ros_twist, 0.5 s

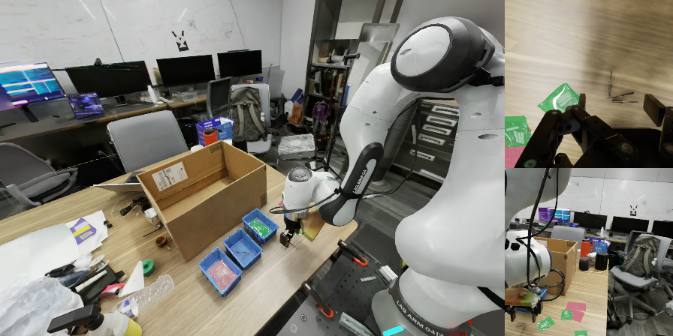R 371 22 43, 0 0 -100, -18 98 0, 70. Camera 99 395 738, 65 -47 -59, -62 -79 -5

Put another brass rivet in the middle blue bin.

twist: {linear: {x: -0.011, y: -0.003, z: -0.019}, angular: {x: 0.00, y: 0.01, z: -0.02}}
gripper: {position: 0.020}
